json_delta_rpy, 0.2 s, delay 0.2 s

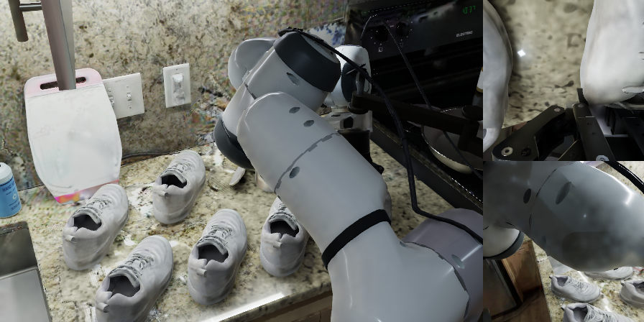R 315 -450 78, -35 33 -88, -77 -64 6, 20. Camera -130 476 883, 53 -63 -57, -77 -64 0

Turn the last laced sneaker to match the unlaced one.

{"arm": {"position": {"x": 1.8, "y": 1.3, "z": -5.6}, "rotation": {"roll": -0.1, "pitch": -0.1, "yaw": -0.9}, "grip": 0.00}}
